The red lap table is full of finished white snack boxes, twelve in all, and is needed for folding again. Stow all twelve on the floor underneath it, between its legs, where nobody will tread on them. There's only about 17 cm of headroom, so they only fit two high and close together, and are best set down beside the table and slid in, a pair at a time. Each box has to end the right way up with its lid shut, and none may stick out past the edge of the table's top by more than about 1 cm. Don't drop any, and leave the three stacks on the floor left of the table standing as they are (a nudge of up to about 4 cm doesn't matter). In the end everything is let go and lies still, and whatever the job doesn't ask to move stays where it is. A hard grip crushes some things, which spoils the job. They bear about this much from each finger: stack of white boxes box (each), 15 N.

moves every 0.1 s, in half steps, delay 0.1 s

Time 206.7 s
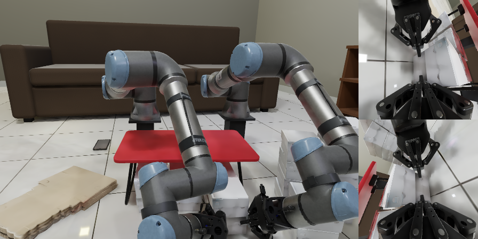C517 R535630400556548568503580441000 L553630402449566556496434575001

R502500551508500501500 L498500550511506494500
R501500543506500501500 L499500542509504495500
R501498543506500501500 L499500542509504495500
R501498543506500501500 L499500542509504495500
R501498547506500501500 L499500544511504496500
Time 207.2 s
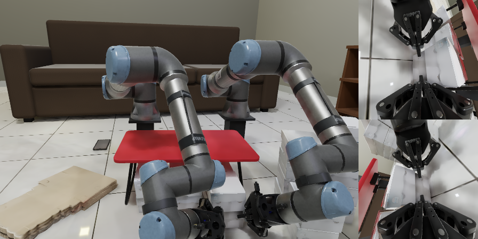C517 R534630407556546569502583444000 L552630409452564561497430571001

R500498549506500501500 L498498548511506496500
R500498551508500501500 L498498550511506496500
R500498551508500499500 L498498550511506496500
R500498549508500499500 L498500548511506496500
R501498543506498499500 L499500542509504495500
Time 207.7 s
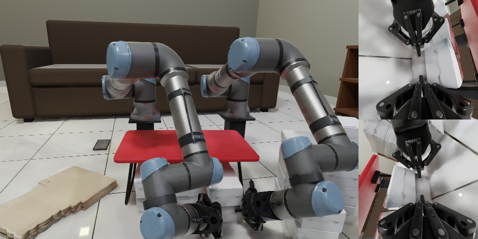C517 R534630414556543571502585447000 L552630416455561565497426567001

R502498541 L500500538509504495500
R502500537504498501500 L500500536509504497500
R503500535 L501500533507504497500
R501500531504500501500 L499500530507504497500
R502498529 L500500528507504497500
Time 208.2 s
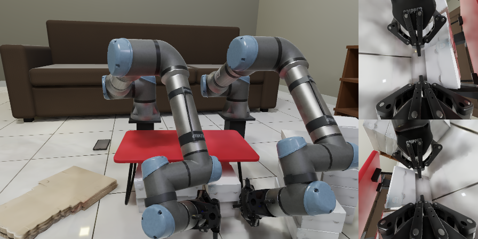C517 R534630420555541572503586449000 L552630422458559569497423564001

R502498527 L500500524507504497500
R502498523504500501500 L501498522504502499500
R503498521 L501498520504502499500
R503500519 L499498518
R501500518 L499500516
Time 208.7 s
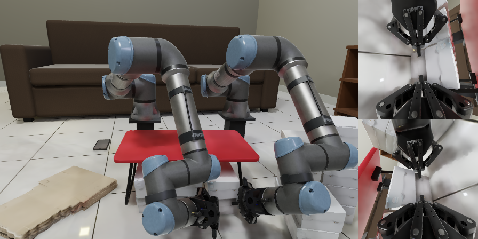C517 R534630424556540573502587450000 L552630425460557571497421562001

R501500516502500500500 L500500514502502498500
R502498514 L500500512
R502498512 L500500512
R502498512502500500500 L500500510502502498500
R502498511 L501500508
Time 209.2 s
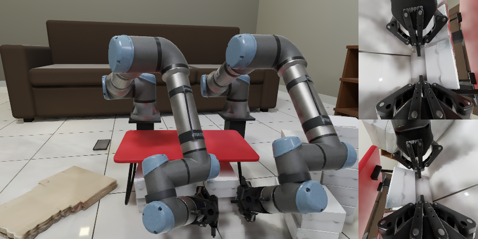C517 R534630426556539573502587451000 L552630428460557572497421561001

R502498511 L501500508
R502500511 L501500508502502498500
R503500509502500500500 L501500508
R503500509 L501500508
R503500509 L501500508
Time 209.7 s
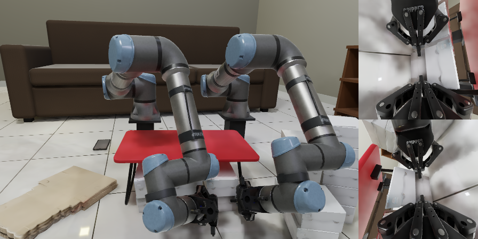C517 R534630428556539573502588452000 L551630429461556573497420560001

R502498511 L501500508502502498500
R502498511 L501500508
R503498509502500500500 L501500508
R503498509 L501500508
R503500507 L501500506
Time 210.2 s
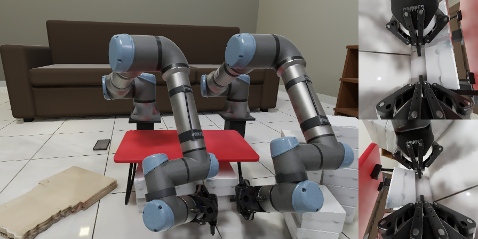C517 R534630429556538574502588453000 L551630430462556574497419559001

R501500504
hold
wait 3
R502496490 L502496486
R501492478 L502492476
R501488466 L504488464
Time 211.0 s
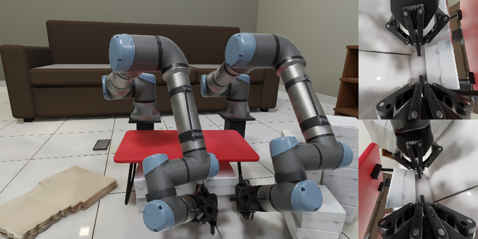C517 R534630429556538574502588453000 L552630431463556574497419559001

R499490465 L503490466
R495484467 L505486470
R493478470 L508480473
R488472472 L510474475
R490474476 L509474479
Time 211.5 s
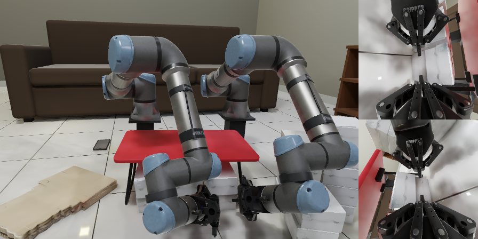C517 R534627425556538574502588453000 L552627426463556574497420559001

R488468476500500500530 L511472482502500500530
R488464476500500500530 L513468482502500500530
R485460477500500500530 L515464480502500500530
R485458477500500500530 L517460480502500500530
R483456477498500500520 L518456478500500500519
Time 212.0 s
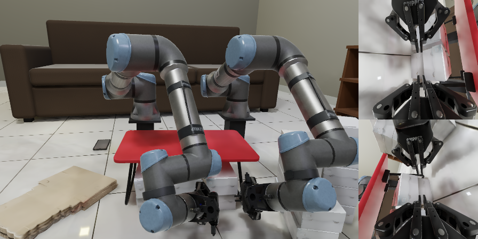C517 R532623422555538574502589454017 L554623423463555575497419559018

R483456477498500500505 L518456478500498500505
R484456475 L518456478
R485460477 L515460482
R485460477500500500540 L517460482500500502540
R485460477500500500540 L517460482500500502540
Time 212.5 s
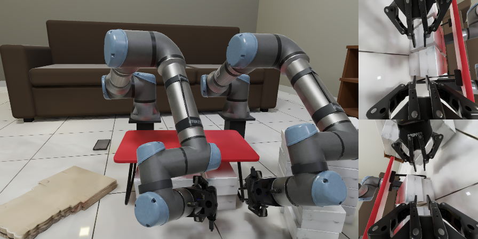C517 R530616419555538574502588453030 L556616420462555574497419559030

R485458477500500500540 L517458480500500502540
R483456477500500500540 L518456478500500500540
R483456477500500500540 L518456478500500500540
R483456477498500500533 L518456478500500500532
R483456477498500500518 L518456478500500500518
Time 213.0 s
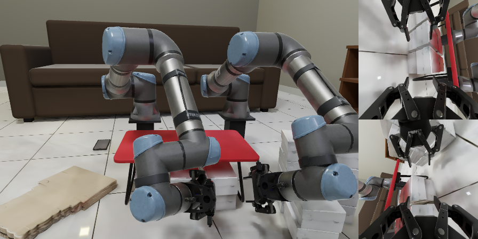C517 R529610416555538574502589454069 L558610417462555575497419559070

R485460479498500500518 L515460482500500500518
R485460479500500500512 L517460482500500500510
R485460477 L517460482
R483458477 L517458480
R485460477 L517460480
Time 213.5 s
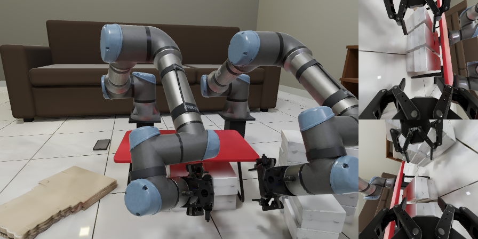C517 R527604413555538574502589454087 L561604415463555575497419558088

R488468484 L512470486
R492478489 L510480489
R493488493 L505488495
R495492495 L503492496
R497496495 L502496498
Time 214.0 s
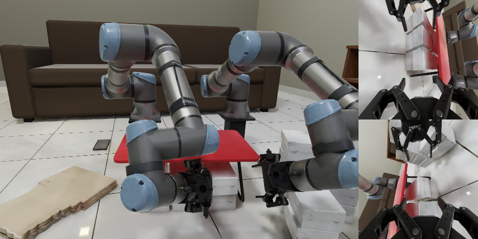C517 R525600411555538574502589454087 L562600413463555575497419558088

R497498495 L502496498
hold
hold
hold
hold
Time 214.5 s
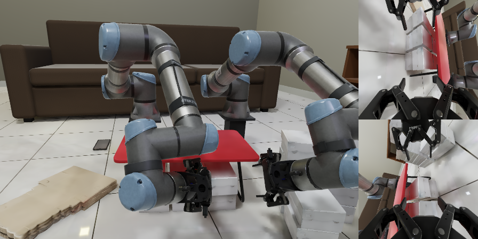C517 R525600410555538574502588453087 L562600413463555575497419559088

hold
hold
hold
hold
hold
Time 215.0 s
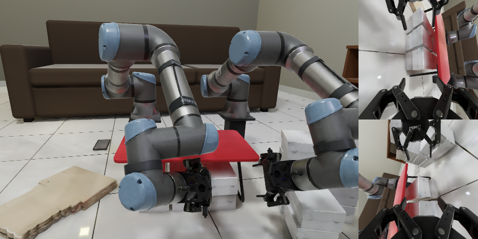C517 R525600410555538574502588453087 L562600413462555575497419559088

hold
hold
hold
hold
hold
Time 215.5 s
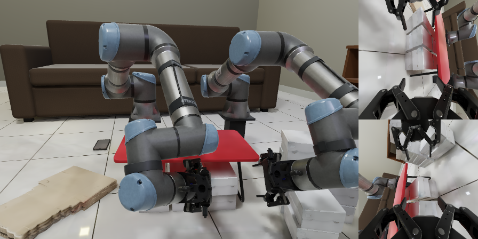C517 R525600410555538574502588453087 L562600413462555575497419559088

done
